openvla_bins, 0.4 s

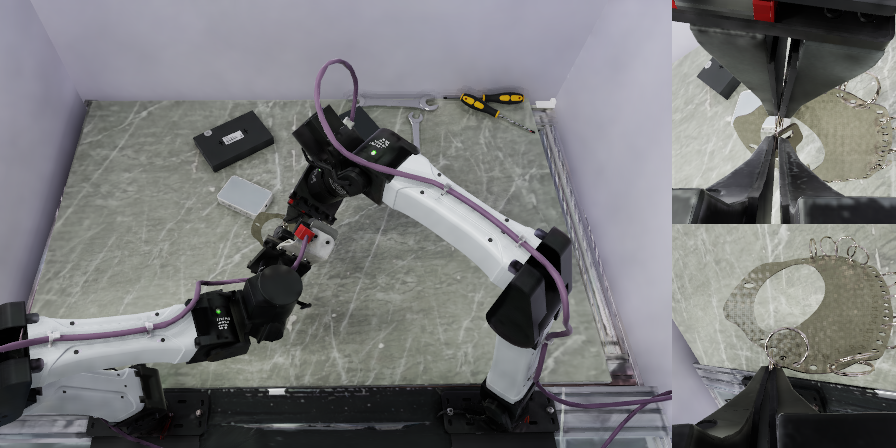R -72 -17 850, -45 13 89, 78 53 31, 1. L -89 15 842, 15 -77 63, 85 42 32, 3. Camera 952, 3 -51 -86

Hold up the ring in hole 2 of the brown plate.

128 128 127 128 128 128 0 128 128 128 128 128 128 0
